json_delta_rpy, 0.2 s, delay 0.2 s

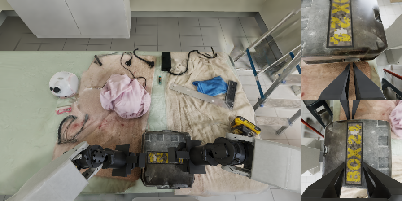R 386 5 99, 1 48 -88, 100 1 1, 45. L 378 159 52, -1 -59 -81, -100 5 -2, 9. Camera 328 111 678, 46 -1 -89, 0 -100 1

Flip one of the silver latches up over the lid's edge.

{"right": {"rotation": {"roll": 0.0, "pitch": 0.0, "yaw": 0.3}, "grip": 0.51}, "left": {"position": {"x": 1.1, "y": -0.6, "z": 1.1}, "grip": 0.11}}
